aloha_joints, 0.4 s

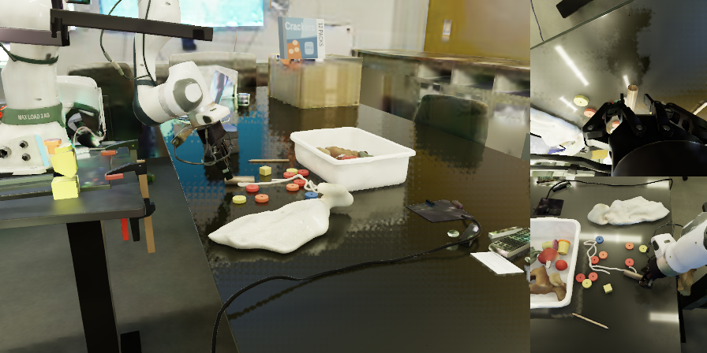R joints 46 49 -33 -142 -23 205 68, 481 82 34, 35 -10 -93, 32 95 2, 49. Camera 195 -1127 463, 30 90 -33, 95 -31 0
[0.807, 0.863, -0.573, -2.473, -0.399, 3.570, 1.188, 0.56]

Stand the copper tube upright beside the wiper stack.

[0.774, 0.892, -0.536, -2.442, -0.388, 3.554, 1.164, 0.57]
